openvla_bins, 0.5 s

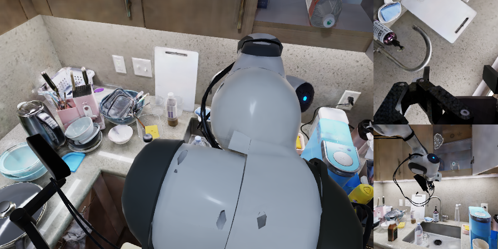R 175 -156 847, -24 -29 93, -59 -71 -38, 74. Camera 977, 0 -71 -70

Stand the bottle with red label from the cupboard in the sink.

196 106 68 161 127 190 216
